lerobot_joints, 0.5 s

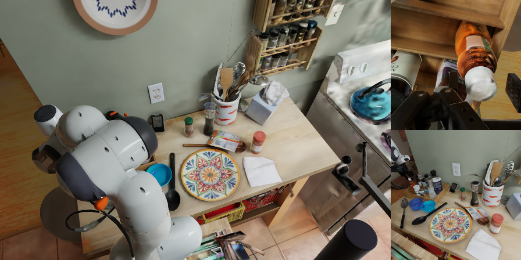R joints 5 8 23 -131 -12 151 22, 517 262 143, 20 5 -98, -24 97 0, 54. Camera -236 -39 1126, 59 -18 -79, -29 -96 0
{"j1.pos": 4.6, "j2.pos": 7.6, "j3.pos": 22.6, "j4.pos": -131.3, "j5.pos": -12.3, "j6.pos": 151.3, "j7.pos": 21.7, "grip.pos": 61}

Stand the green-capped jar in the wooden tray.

{"j1.pos": 2.9, "j2.pos": 1.3, "j3.pos": 21.2, "j4.pos": -131.4, "j5.pos": -6.1, "j6.pos": 145.9, "j7.pos": 15.5, "grip.pos": 62}
